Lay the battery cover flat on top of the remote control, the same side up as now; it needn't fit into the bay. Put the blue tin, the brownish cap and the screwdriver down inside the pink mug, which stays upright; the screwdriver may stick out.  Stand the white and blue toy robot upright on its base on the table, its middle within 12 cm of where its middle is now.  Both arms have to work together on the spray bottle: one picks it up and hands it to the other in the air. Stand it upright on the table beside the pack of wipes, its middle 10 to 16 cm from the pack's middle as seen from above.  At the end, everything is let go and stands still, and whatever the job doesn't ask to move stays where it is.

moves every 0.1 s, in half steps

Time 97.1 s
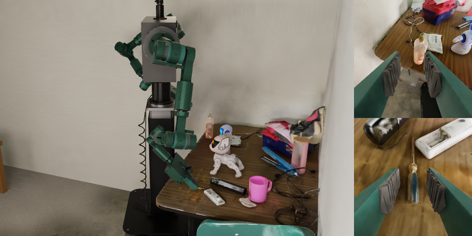C520 R525728642570570488484500401034e496646593 L526679806582557499500500400031e423605855 E500548

hold
hold
hold
hold
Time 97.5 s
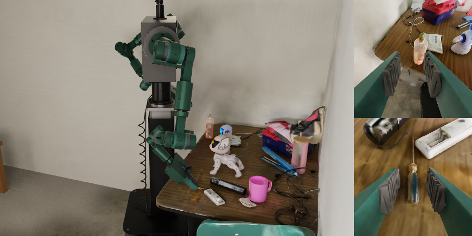C520 R525728642570570488483500401034e495646593 L526679806582557499499500400031e424605855 E500548

R500500500500500500466
R500500500500500500466
R498500500500500500475
R498498500500500500486
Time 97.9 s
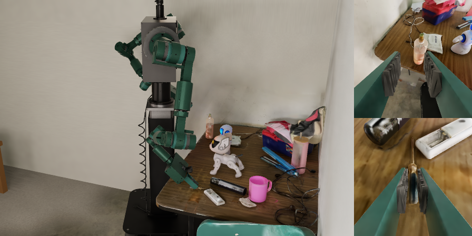C520 R525728642571570488483500401013e495646593 L526679806582557499499500400031e424605855 E500548

R500498500500500500488
R500500500500500500488
R500500500500500500488
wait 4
R500480500
R500460500
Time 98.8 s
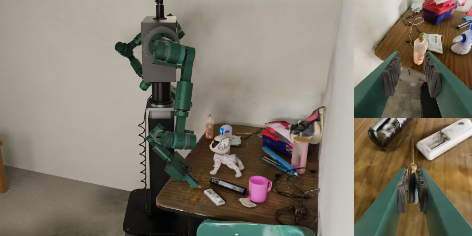C520 R524725643570570489483501401013e496645592 L526679806582557499499500400031e424605855 E500548

R508436496500498504490
R516418494500498506490
R546414484500498516490
R570416475502496526490
